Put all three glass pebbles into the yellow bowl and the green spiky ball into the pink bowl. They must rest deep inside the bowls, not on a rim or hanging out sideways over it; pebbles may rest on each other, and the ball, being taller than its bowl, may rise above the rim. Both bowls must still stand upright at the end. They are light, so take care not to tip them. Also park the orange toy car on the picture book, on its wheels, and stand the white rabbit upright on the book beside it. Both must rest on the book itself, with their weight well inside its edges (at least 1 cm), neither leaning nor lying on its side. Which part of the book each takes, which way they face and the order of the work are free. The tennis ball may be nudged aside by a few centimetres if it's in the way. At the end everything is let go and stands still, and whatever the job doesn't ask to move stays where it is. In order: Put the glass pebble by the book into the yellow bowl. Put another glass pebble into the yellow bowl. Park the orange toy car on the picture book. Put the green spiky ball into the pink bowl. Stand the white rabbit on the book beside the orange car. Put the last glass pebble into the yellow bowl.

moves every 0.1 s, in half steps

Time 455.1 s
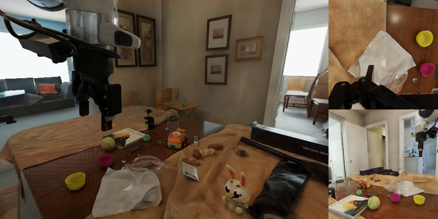C515 R459535336485598511423482561089e363437279

R499510515500500498460
R496520529497500497460
R495540562497500495460
R494554593496502493462
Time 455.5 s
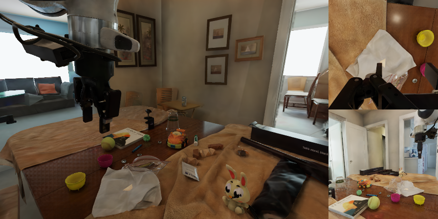C515 R458537339487599509422484560062e365437281

R493570626496502493472
R494582647494502493481
R498590658494504493490
R501594662494504493500
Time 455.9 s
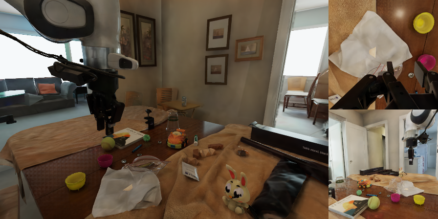C515 R456548359492599507420489560038e374433289

R505598661495504495500
R509600660495504495500
R514610655495504495500
R515620650495506495500
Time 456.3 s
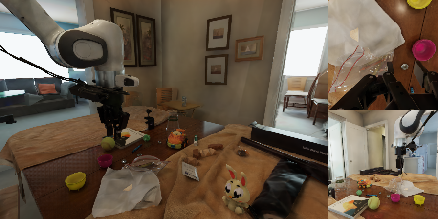C515 R455562380496600504420494560038e388432306

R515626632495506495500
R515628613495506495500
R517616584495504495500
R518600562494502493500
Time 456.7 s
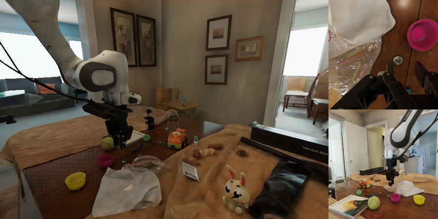C515 R455578393497600502421497561038e400437323

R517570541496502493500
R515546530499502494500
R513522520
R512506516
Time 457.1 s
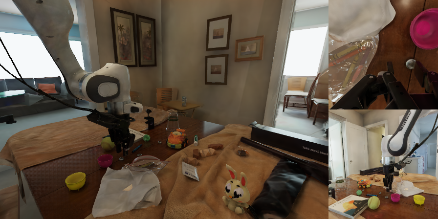C515 R456588397498600500421498561038e406441331

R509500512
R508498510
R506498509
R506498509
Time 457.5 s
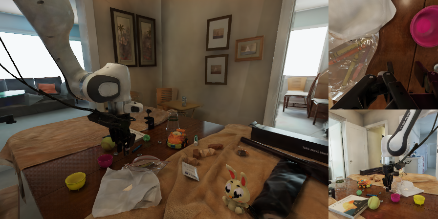C515 R456588398499600500421499561038e406441332

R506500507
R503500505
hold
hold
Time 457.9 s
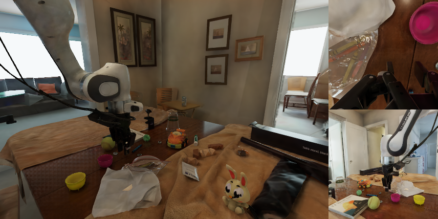C515 R457587399500600500421500561038e406441332

hold
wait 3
R498496502500484500500
R495492505500466500500
R485486516500444500500
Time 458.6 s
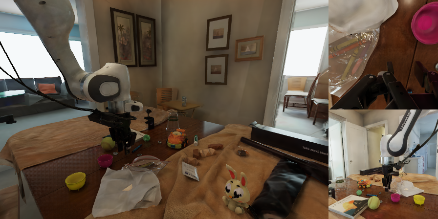C515 R457587399500600500418500558038e406441332

R477482524500428502500
R465480534498414502500
R458480540498406502500
R454486543497402503500
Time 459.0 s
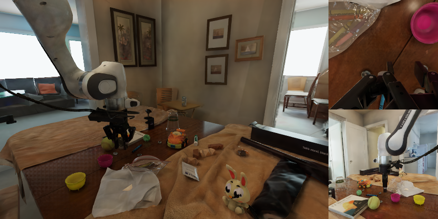C515 R452586406502600502402501518038e405441333

R454492541497400503500
R459500538495404503500
R464508532495408503500
R475512524495418503500
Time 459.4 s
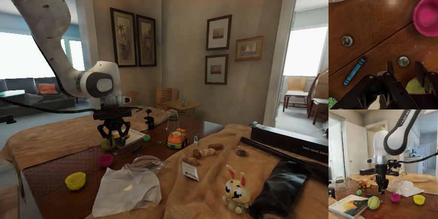C515 R446586413502600502404503473038e405442335

R482514518495426505500
R490512508495450505500
R495508503497470505500
R500524498497484505500
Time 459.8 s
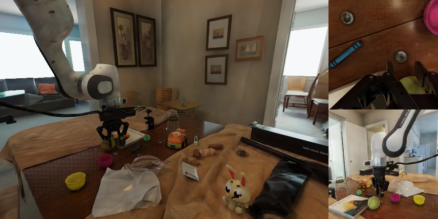C515 R444588416501600501412502452038e406444337

R501540496497490505500
R501546496497492503500
R502548500498492502500
R505538503500494502500
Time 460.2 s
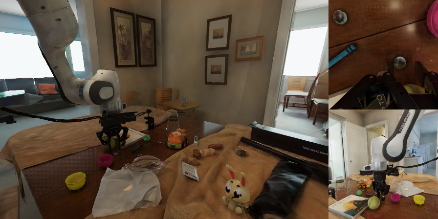C515 R443594415500600499414500449038e409446340

R507526503
R507514503
R507508503
R507504503
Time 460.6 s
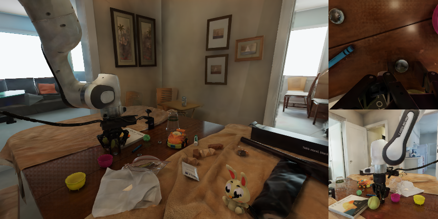C515 R443597415500600499414499449038e410448342

R506504501
R506504501
R506504501
R506504501
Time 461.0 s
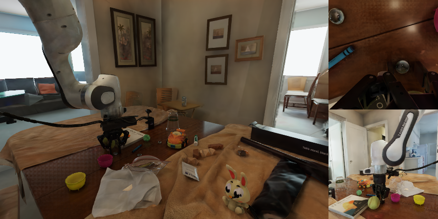C515 R443598415500600499414500449038e411448342

R504504501
R504502501
R504502499
R504502499
R504502499
R504502499
R504502499
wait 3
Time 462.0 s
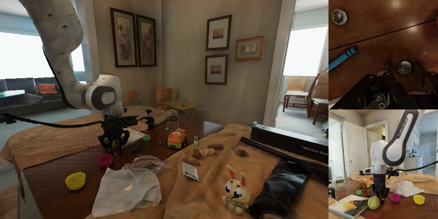C515 R444598415500600500414500448038e411449342

hold
R496502499
R496502499
R496500499
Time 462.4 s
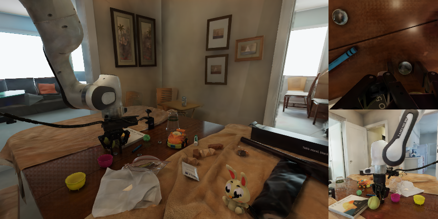C515 R444598415500600500415500448038e411449342

R496496499
R496496499500500500462
R496496499500500500462
R496494499500500500465
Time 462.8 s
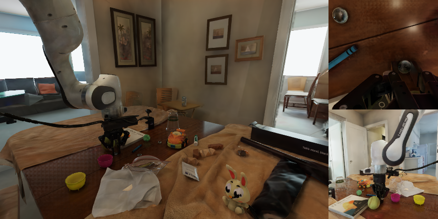C515 R444598415500600500415500448025e411448342

R497490495500502500475
R497486495500502500482
R497486495500502500482
R497486495500502500482
R497486495
R495486495
R495486495
R495486495
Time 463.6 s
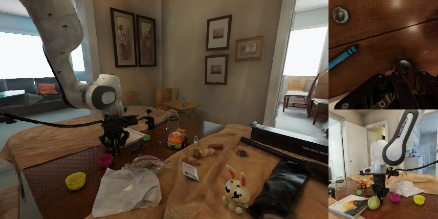C515 R444597416500600500415500448019e411448342

R497474495500508500490
R496462493498514500490
R482438483498524502490
R465418473498530502490
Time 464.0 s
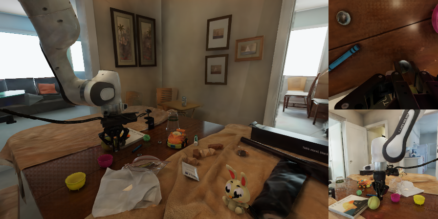C515 R444593415500600501412501452019e408445338

R442404433498536502490
R423398394496538501490
R416414353496542501490
R417430328498544500490
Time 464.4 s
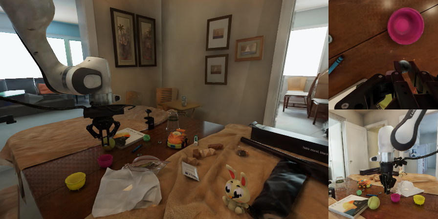C515 R435581403499600501406500467019e397437326

R424454312498544500490
R431472306500544498490
R450492319500542498490
R465506334502540498490
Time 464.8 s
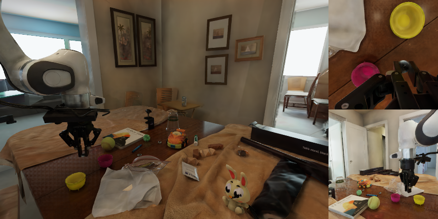C515 R426579376499600497401498486019e382432308

R490520379505536497490
R509532418507532496490
R512532461505524497490
R512528489504516499490
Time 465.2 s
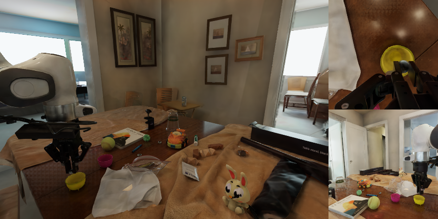C515 R425583361500600498400500498019e377432301

R508518507504510499490
R507510515504508499490
R507506515502506502490
R507504515502506502490
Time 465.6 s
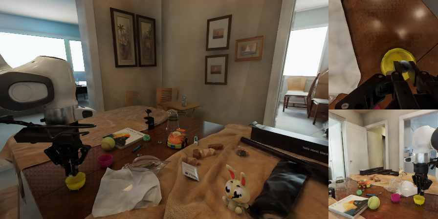C515 R425584361500600499400500499019e378432302

R507502515502506502490
R507502515502506500490
R507502515
R505502513
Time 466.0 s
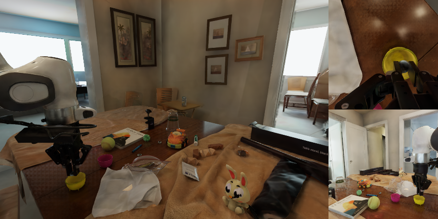C515 R426585361500600500400500501019e379432302

R502502510
R501500506
hold
hold
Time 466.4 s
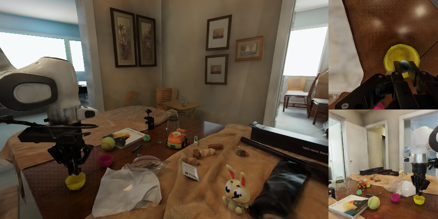C515 R426585363500600500400500502019e380432304

hold
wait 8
R497512497
R497524497
R497532497
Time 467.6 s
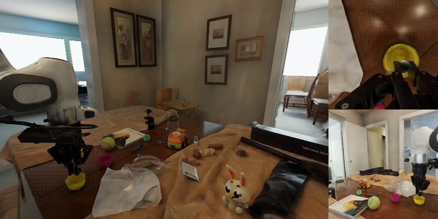C515 R426585363500600500400500502019e381432304

R497538497
R498536498
R500530498
R502522500500498500514
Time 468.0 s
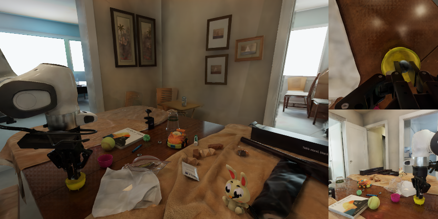C515 R425589362500600500400500502019e384432308

R502516500500498500507
R504510499500498500507
R504508499
R504508499
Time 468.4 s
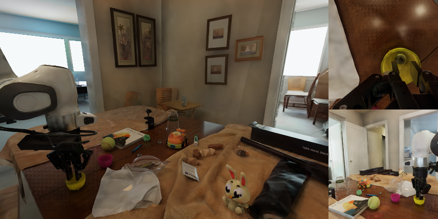C515 R425590362500600500400500502026e385432309

R504508499
R504508499
R504506499
R504504499
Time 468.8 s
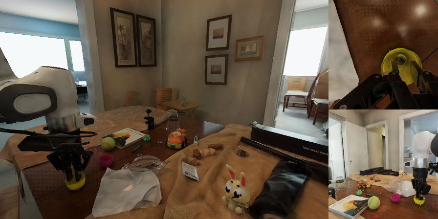C515 R425591362500600500400500502026e386432310

R506502499
R506480499
R504458501500496500500
R523432520500492500513
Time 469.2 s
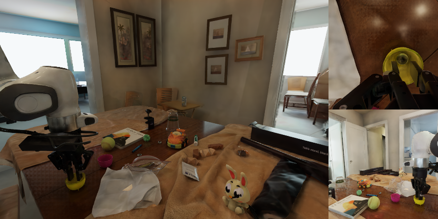C515 R426590363500600500400500501027e386432309

R539410538498488500513
R572414574500486500510
R596428602498486502500
R615460620497486503500
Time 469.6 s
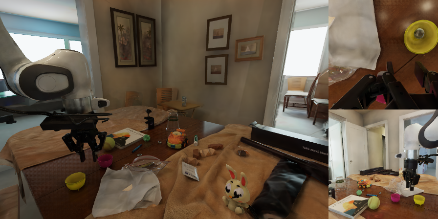C515 R437578374503600503400503496039e385432307

R625488628495484505500
R628520636493484508500
R629540639492484510500
R619552631492484510500
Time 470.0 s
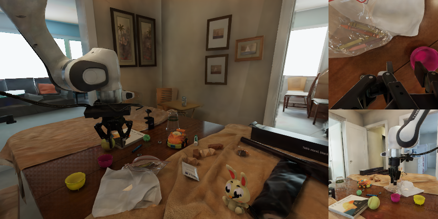C515 R456577393503600503401503490039e398436320

R608556626493484508500
R585556606493486508500
R566552588493488506500
R540540561495490505500
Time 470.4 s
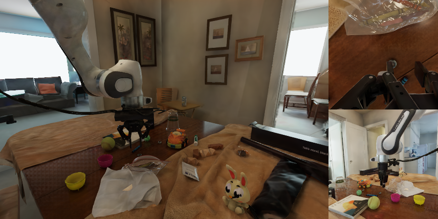C515 R470585407502600502401502485039e412445334

R522526542495492505500
R505512523495494505500
R495500515495496505500
R490492508495496505500
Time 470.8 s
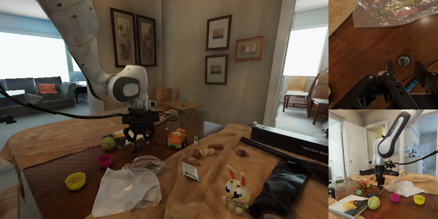C515 R473589410501600502401502484039e417449338

R487490505497496505500
R487490505497496505500
R484490503497496505500
R485490505
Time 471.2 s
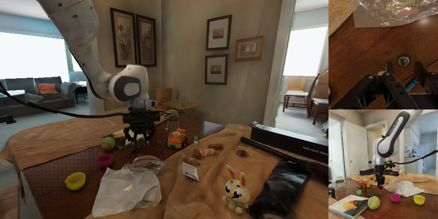C515 R473589410501600501402501483039e417449338

R487492505
R487494505
R491496504
R492496502
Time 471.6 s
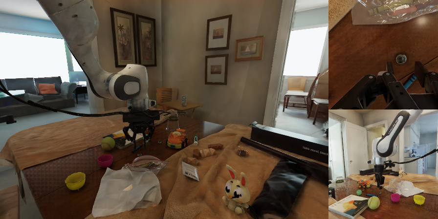C515 R472588411500600500402500481039e417449338

R496496501
R496496499
R498496498
R498496498
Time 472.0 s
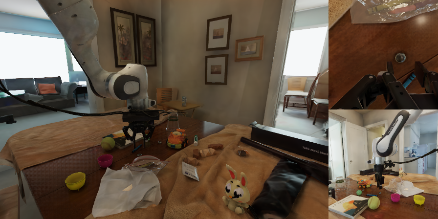C515 R472588411499600501402499482039e416449338

hold
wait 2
R499502496
R499502496
R499502496
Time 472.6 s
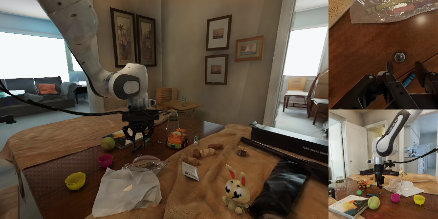C515 R472588411499600501402499482039e416449338

hold
hold
hold
R500518500
R498538500
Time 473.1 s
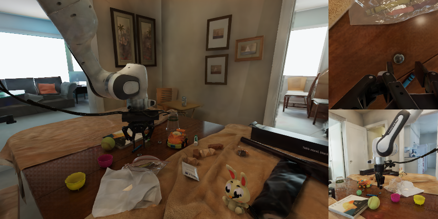C515 R471588411499600500402499482039e416448338

R498550502
R501558506
R505554511
R509548512
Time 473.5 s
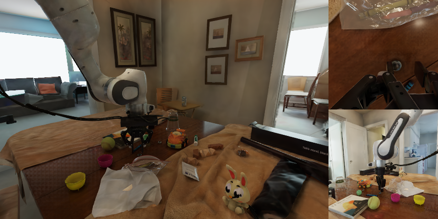C515 R470593409498600499402498482039e417450339

R509536514
R512528516
R512522516
R512520516
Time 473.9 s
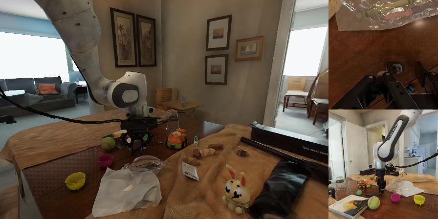C515 R470595409498600499402498482039e418451340

R512520516
R512520516
R512520516
R512520516
R512520516
R511518514
R510512510
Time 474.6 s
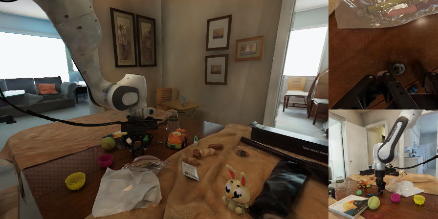C515 R470598410499600501402499482039e419452341

R508506508
R507500505
hold
hold
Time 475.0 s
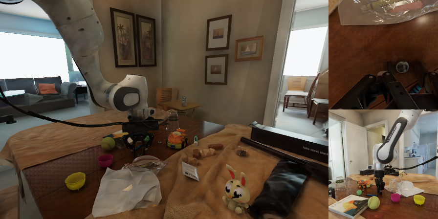C515 R471598411499600501402499482039e420453342

hold
hold
hold
R499498496
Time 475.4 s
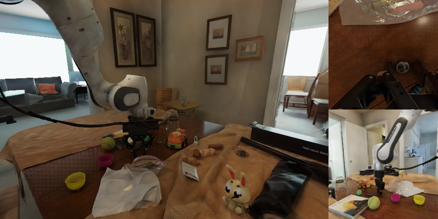C515 R471598411499600501402500481039e420453342

R497496497
R497496497498502500461
R498496498498502500461
R497496497498500500465
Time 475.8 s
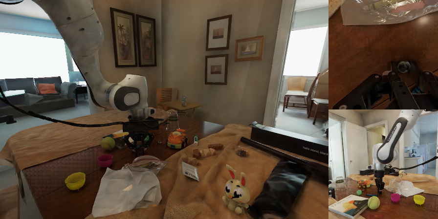C515 R472598411500600501402500482022e420453342

R495498495498500500474
R495498495498500500483
R495498495498500500483
R495498495498500500483
R495498495
R495498495
R495498495
R495498495
R495486495498502502490
R495474495498504502490
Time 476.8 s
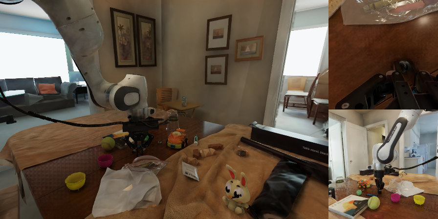C515 R472598411500600501402500482018e419453342

R484448483498506502490
R471422470498508502490
R439404436498510502490
R407398404500512502490
